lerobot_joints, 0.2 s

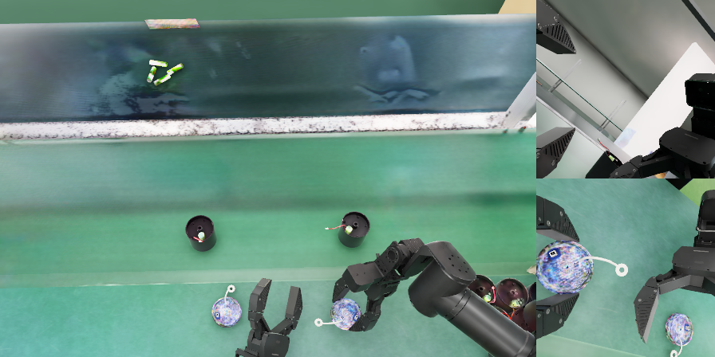R joints -27 -61 40 -121 -4 28 90, 307 -167 69, -32 39 -86, 90 40 -16, 72. L joints 19 21 -42 -119 -54 14 31, 372 -16 153, 94 -26 24, 2 -66 -75, 98. Camera 59 23 1210, 48 -1 -88, -3 -100 0
{"right_j1.pos": -27.4, "right_j2.pos": -60.7, "right_j3.pos": 39.6, "right_j4.pos": -121.3, "right_j5.pos": -4.0, "right_j6.pos": 27.9, "right_j7.pos": 89.9, "right_grip.pos": 67, "left_j1.pos": 19.4, "left_j2.pos": 20.6, "left_j3.pos": -42.3, "left_j4.pos": -118.6, "left_j5.pos": -53.6, "left_j6.pos": 14.0, "left_j7.pos": 30.9, "left_grip.pos": 91}

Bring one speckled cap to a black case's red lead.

{"right_j1.pos": -29.1, "right_j2.pos": -59.4, "right_j3.pos": 38.9, "right_j4.pos": -119.9, "right_j5.pos": -5.9, "right_j6.pos": 30.4, "right_j7.pos": 91.7, "right_grip.pos": 56, "left_j1.pos": 19.4, "left_j2.pos": 20.6, "left_j3.pos": -42.3, "left_j4.pos": -118.6, "left_j5.pos": -53.6, "left_j6.pos": 14.0, "left_j7.pos": 30.9, "left_grip.pos": 91}
